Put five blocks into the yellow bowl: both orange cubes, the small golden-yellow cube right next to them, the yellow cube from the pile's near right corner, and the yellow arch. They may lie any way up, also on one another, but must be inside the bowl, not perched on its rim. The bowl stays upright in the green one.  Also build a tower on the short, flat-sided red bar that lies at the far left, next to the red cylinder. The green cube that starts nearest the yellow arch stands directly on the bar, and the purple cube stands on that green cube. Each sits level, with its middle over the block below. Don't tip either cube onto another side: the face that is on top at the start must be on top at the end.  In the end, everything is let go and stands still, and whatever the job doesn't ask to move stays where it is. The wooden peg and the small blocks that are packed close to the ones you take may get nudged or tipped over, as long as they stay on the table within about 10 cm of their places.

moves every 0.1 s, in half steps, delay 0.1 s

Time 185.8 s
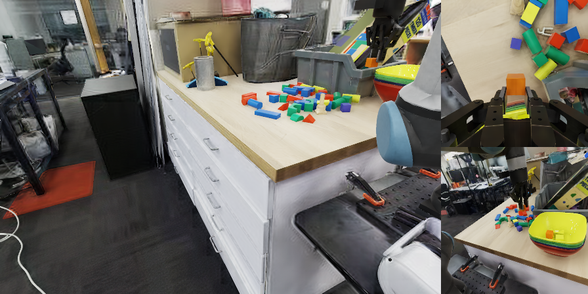C528 R626532448500600500486500599023

R645500516500470500490
R646504518498474501490
R646508518500476500490
R626540515500482500490
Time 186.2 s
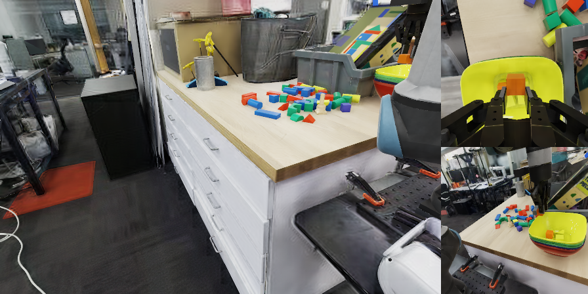C528 R653532451500600500468500595023

R604572512500490500490
R558588507
R527582502
R502562499
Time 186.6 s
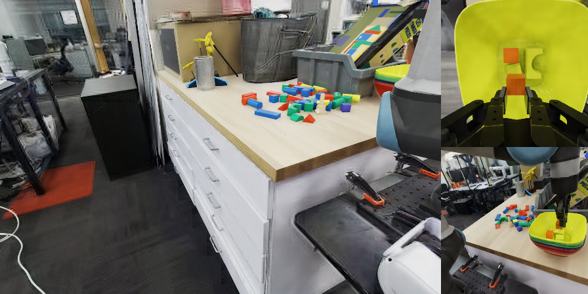C528 R670543453501600501462500592023

R502548499
R499526498
R499516498
R499508498
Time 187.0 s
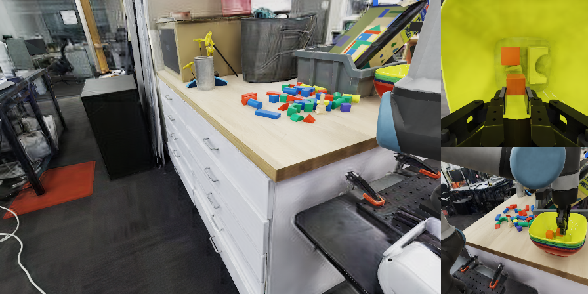C528 R670550453501600501462500592023

R499506498
R499504498
hold
hold
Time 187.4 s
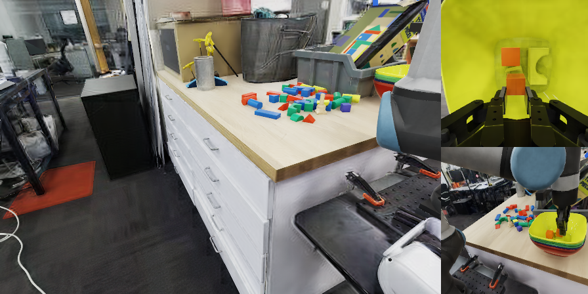C528 R670551453500600500462500592023

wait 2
R500500500500500500514
R500500500500500500514
R500478500500500500514
R500456500500500500508
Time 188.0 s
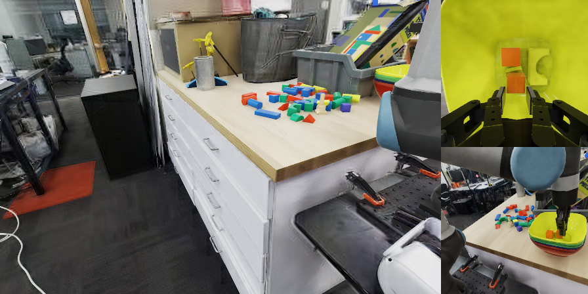C528 R670550453500600500462500592033

R480424500500502500500
R460408500500506500500
R411426502500514500506
R374458502502522499506
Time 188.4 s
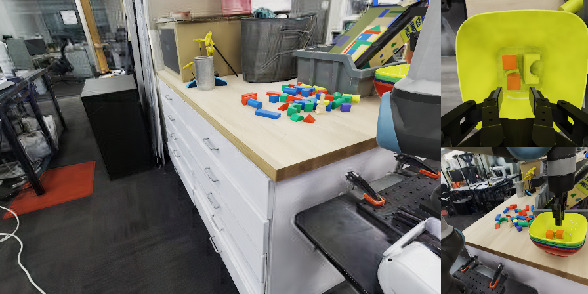C528 R665538453500600499464500593037

R347486502502530499506
R346492501502534499500
R346498505500536500500
R346500508500538500500
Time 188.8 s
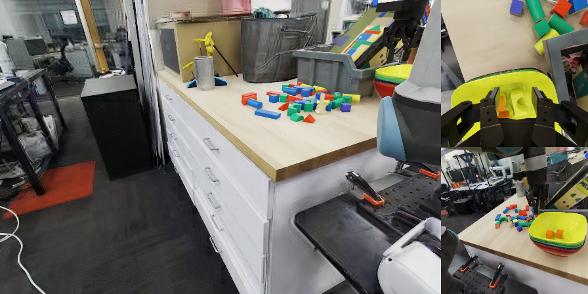C528 R639535453500600500483500598043

R348506521500540500500
R351510532502542499500
R356516548502542499500
R359520556500542500500
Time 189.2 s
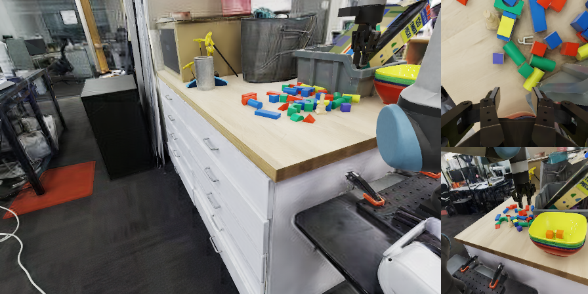C528 R611537458500600500509500600043

R364524565500540500500
R365524566500538500500
R364526569502534499500
R364528569502532499500
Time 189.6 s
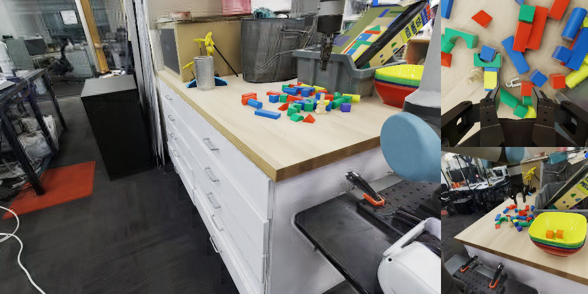C528 R586542469500600499534501594043

R378538564502524499500
R392544556501520502500
R423542540501510502500
R443532528
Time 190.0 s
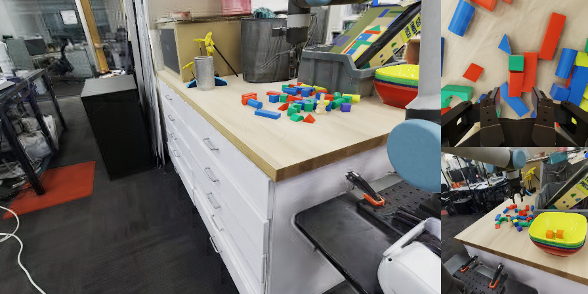C528 R565550480500600500548500588043

R472514513
R488504507
R497496502
R497496502
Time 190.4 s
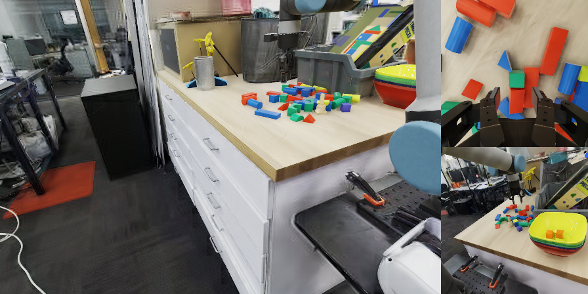C528 R560553482500600500549500587043

R498496501
R498496501
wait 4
R498524501
R498550504500504500500
R500572503
R500574500
R500562497
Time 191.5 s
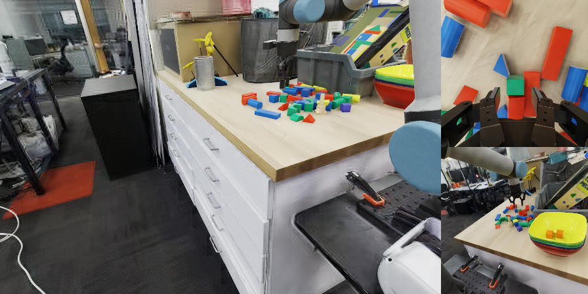C528 R560561483500600501550500586043

R500548497
R500524497
R500512497
R500504497
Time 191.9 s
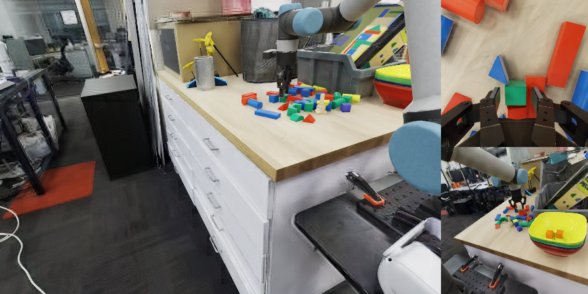C528 R559568483500600500550500586043

R500502497
R500502497499500498460
R502502499499500498460
R500502500500500500460
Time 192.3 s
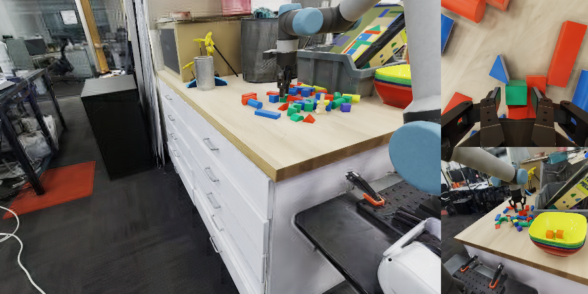C528 R560568483500600500550500586035

R500500500500500500473
R500500500500500500472
R502500499500500500472
hold
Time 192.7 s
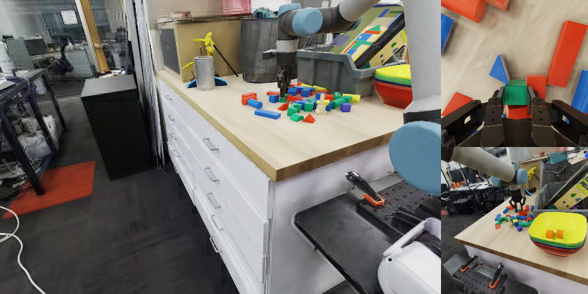C528 R559568483500600500550500586028

hold
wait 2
R500486500
R500472500
R500448500
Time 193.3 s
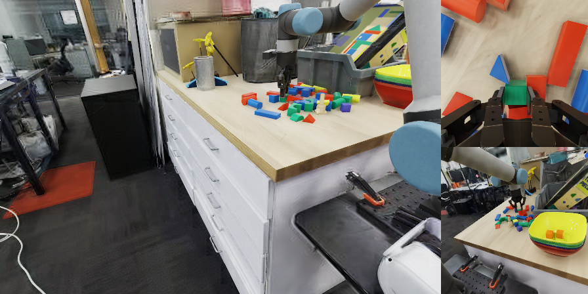C528 R559567483500600500550500586028

R501434502
R500434503
R500446503
R500468503
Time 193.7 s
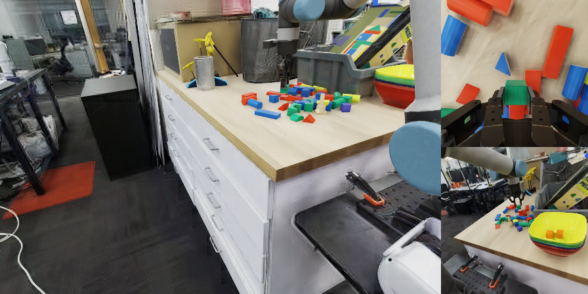C528 R560557482500600500550500586028

R500482503
R500492503
R500492503
R500494503
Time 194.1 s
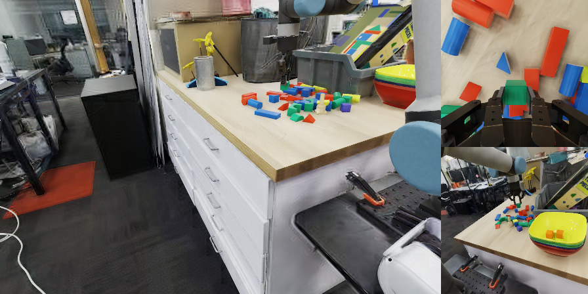C528 R560555483500600500550500586028

R500496503
hold
hold
hold
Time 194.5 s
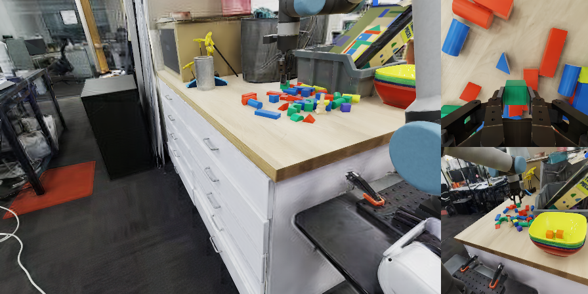C528 R560554483500600500550500586028

R481492504500506500490
R460484510500510500490
R423478520500526500490
R398480527499538498490
R374490532497552500490
